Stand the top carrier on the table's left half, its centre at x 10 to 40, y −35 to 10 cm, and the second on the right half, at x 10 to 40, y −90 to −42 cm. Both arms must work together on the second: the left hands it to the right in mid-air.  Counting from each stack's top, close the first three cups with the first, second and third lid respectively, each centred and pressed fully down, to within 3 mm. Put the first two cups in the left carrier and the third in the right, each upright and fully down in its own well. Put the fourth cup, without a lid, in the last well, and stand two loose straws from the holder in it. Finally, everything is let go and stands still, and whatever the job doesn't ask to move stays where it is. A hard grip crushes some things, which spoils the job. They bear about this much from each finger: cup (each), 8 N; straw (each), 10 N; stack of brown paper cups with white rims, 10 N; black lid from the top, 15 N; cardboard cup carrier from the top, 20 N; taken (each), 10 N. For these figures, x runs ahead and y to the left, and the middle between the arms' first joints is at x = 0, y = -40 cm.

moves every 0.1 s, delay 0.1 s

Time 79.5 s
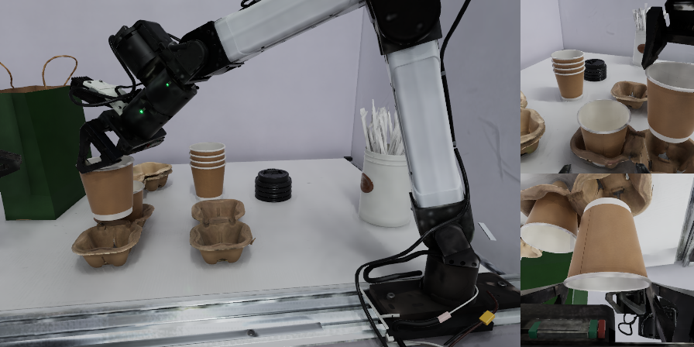C518 R435544393427565519475500403088 L397544398589505545545498411036

R493509494501499503500
R493505494501499504500
R493502494501499504500
R493502494501499504500
R494503495501499503500
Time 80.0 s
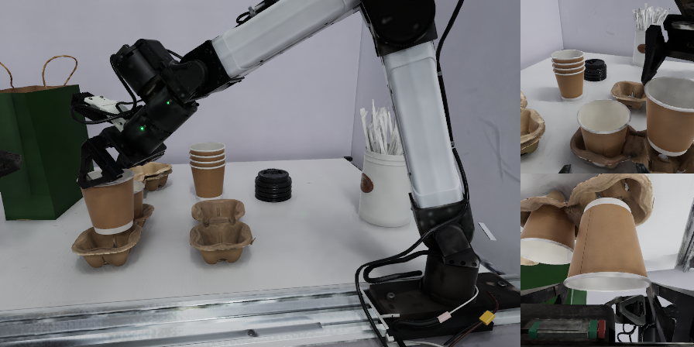C518 R435549392426565518476500403088 L397544398589505545545498411036

R494504494
R494502495
R495499495
R495496495
R495495495
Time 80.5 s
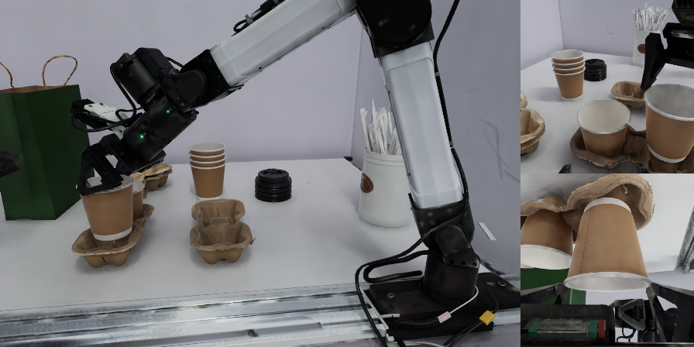C518 R434551392426564518476500403088 L397544398589505545545498411036

R496496495
R496496495
R497496496
R498497498
hold
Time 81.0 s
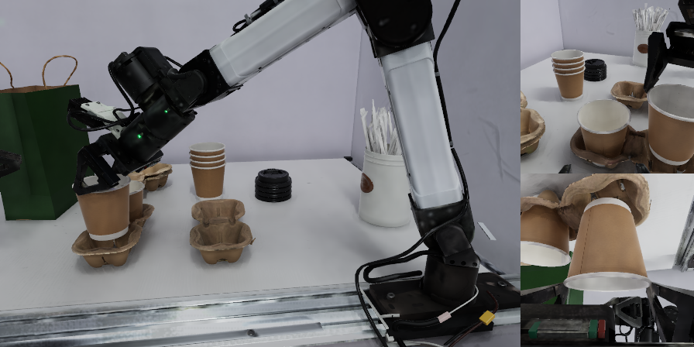C518 R433551390425563518477500403088 L397544398589505545545498411036

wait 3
R500505501
R499511502
R499519502
R500524502
R500523501
